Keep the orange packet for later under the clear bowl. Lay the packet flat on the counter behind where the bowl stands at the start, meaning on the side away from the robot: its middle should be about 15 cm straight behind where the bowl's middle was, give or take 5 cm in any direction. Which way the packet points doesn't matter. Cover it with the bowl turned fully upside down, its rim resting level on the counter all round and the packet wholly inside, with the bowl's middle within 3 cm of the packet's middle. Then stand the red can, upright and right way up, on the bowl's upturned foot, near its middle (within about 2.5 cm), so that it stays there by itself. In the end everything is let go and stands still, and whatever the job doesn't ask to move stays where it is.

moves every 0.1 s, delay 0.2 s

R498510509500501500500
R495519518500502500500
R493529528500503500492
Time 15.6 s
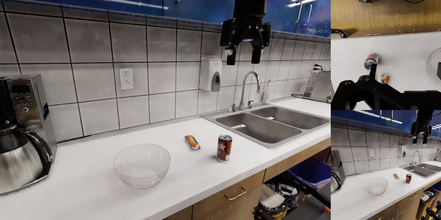C518 R553507366503600500409503458088e607422262

R492536534500504500492
R493539538499505500494
R493539539499506500495
R492536540499506500495
R491534542500506500500
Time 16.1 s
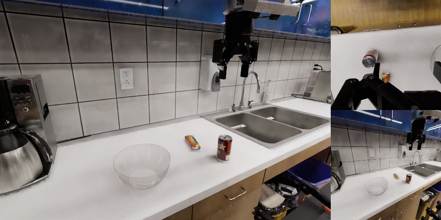C518 R550520375502600501408502460078e602419272

R491533542500506500500
R491534542500506500500
R491534542500505500500
R491535543500505500500
R491535543500506500500
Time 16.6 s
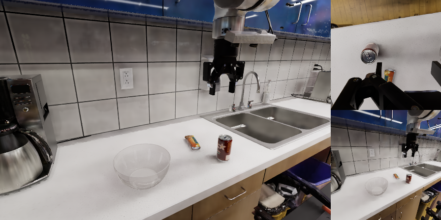C518 R547532386502600500406502465074e595418287

R491536543500506500500
R490536543500506500500
R490536543500506500500
R490536543500505500500
R490536543500505501500
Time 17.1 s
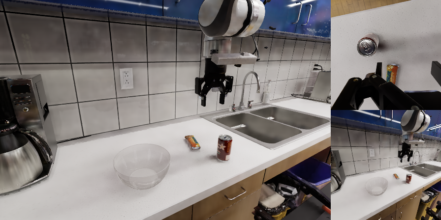C518 R544545398502600500405502470074e587421304

R490537543500506501500
R489537543499506501500
R489537543499506501500
R489537544500506501500
R489537544500506501500
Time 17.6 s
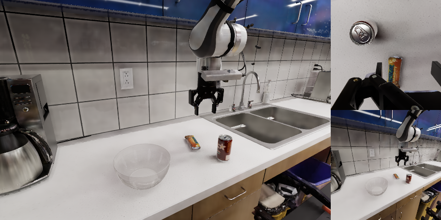C518 R541558411502600500403502474074e580428320

R489538543500506501500
R489537543500506501500
R489535541500506501500
R491528534500505501500
R492523530501504501500
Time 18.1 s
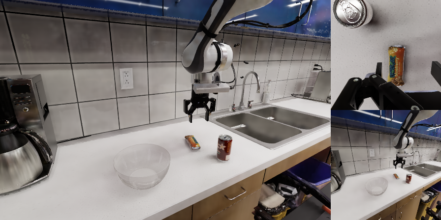C518 R537571423501600499402501479074e574438333

R494519526501504501500
R495516523501504501500
R495513520500503501500
R496511518500503501500
R497510516500503500500
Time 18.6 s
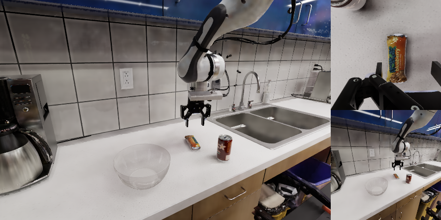C518 R535579431501600499402501482074e571446341

R497509514500503500500
R498508512
R498508512
R499506510
R500504508
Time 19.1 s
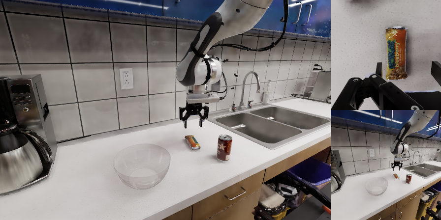C518 R534583435500600500401500483074e570450344

R500502506
R501501504
R501500504
R501500502
hold
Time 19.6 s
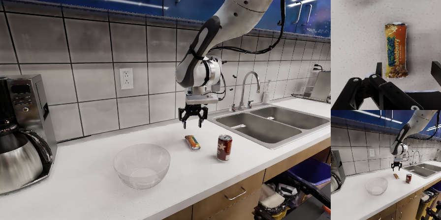C518 R533584437500600500401501484074e569452345

hold
hold
hold
R501511500
R501522500
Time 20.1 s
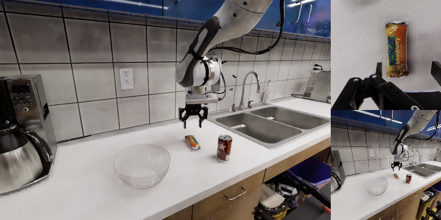C518 R533584437501600500401500485074e569454346

R502536500
R501545502
R500537505
R500534506
R500531507503499502500
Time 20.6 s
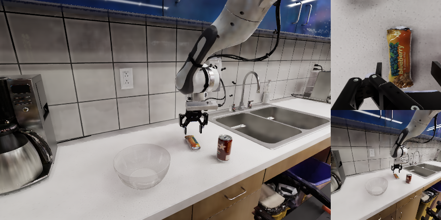C518 R534593436501600498401501485074e568457348

R499527507503499502500
R499524506502499502500
R498515506
R497508506502498502500
R497502506502498502460
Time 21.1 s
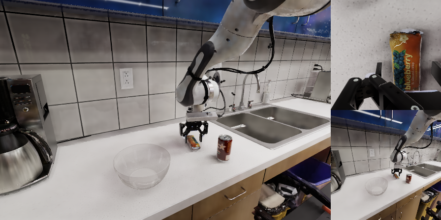C518 R535604436502600498401501486074e567464352

R497499505502498502460
R497499504502498502460
R498500502502498502460
R498500501502498501460
R498501500501498501461
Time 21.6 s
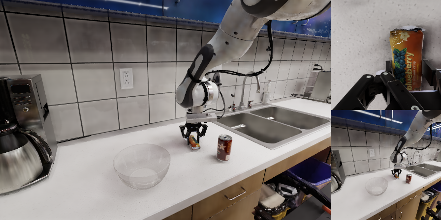C518 R535605438501600499401501486040e567466353

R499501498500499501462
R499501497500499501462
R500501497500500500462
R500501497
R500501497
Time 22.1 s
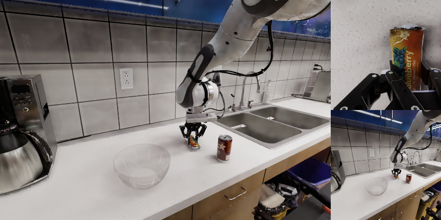C518 R534605438500600500401500484038e567466352

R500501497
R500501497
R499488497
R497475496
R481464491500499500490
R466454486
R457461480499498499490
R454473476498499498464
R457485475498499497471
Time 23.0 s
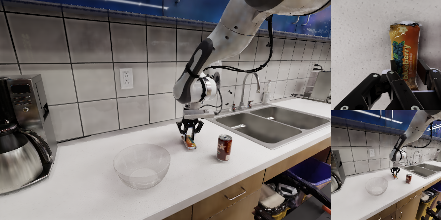C518 R528599438498600501402498482033e566463351

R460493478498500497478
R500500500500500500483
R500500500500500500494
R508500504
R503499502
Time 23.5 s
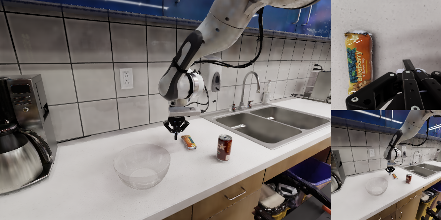C518 R513595432497600501402497478000e561461347

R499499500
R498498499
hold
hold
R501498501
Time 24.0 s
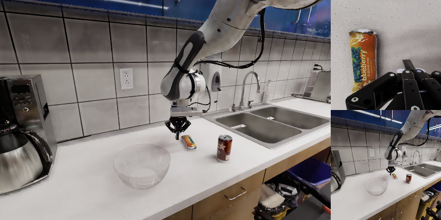C518 R514595432496600501402497478000e562461347

R501498501
R510497504500501499540
R520495508500502498540
R532494513499503497540
R542493516499504496540
R541501514498503496540
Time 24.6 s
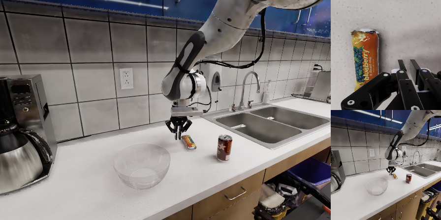C518 R517595434497600501402497480023e563461348

R535507510498502497537
R523509506498501497528
R513515502498500497518
R506518501498499498509
R503518502
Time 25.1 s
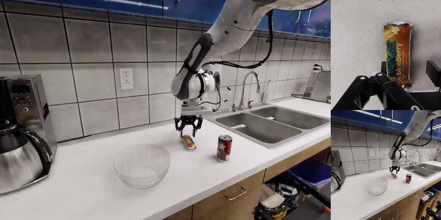C518 R529597438499600501401499484071e566462350

R502517504
R501513506
R501511507
R501510507
R501511507
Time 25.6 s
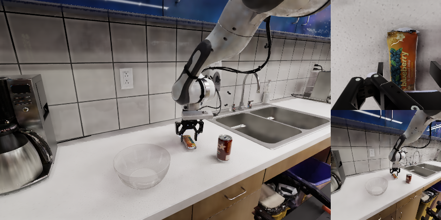C518 R529602437500600499401500484071e566465351

R501512507
R501510507
R501507507
R501504507
R501503507501500499460
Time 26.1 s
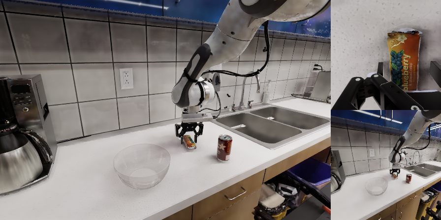C518 R529605437500600499401500484071e565467352

R501502506501500499460
R502502504501500499460
R501501501500500499460
R501501500500500499460
R500500499500500499462
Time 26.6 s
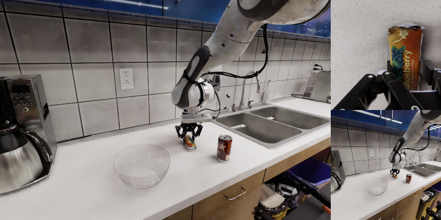C518 R529606438500600499401500484039e565468353

R501500499500500499462
R501500499500500499462
hold
hold
hold
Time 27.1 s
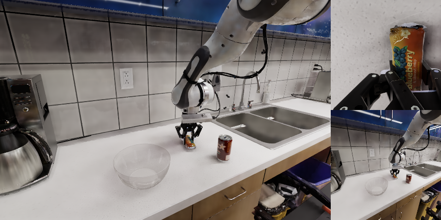C518 R529606439500600500401500483039e565468353

hold
hold
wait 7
R498486498
R496472497
R483465493500499500490
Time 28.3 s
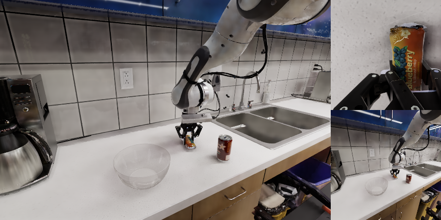C518 R529606439501600500401501484039e565468352

R471461489500498500490
R462461484
R456471480500497500490
R455481480500497501490
R455489480
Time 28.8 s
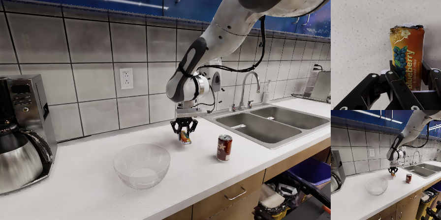C518 R521598437501600500402501482039e562464350

R467493486
R466494488499498501490
R463495489
R456496489499498501490
R462497492
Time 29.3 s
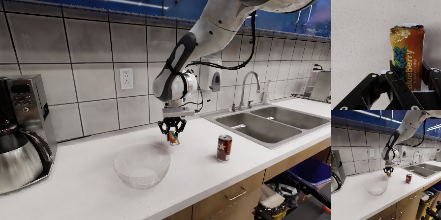C518 R507596430502600500402501480039e556463346

R459499491500498501490
R457500491500497501490
R452500490
R460499492
R458499492
